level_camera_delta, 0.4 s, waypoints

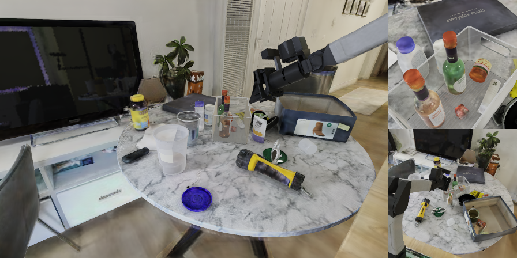R 239 244 700, -49 53 69, 85 9 52, 55. Camera 433, 0 46 89, 100 0 0

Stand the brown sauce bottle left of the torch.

R472502498507477497502
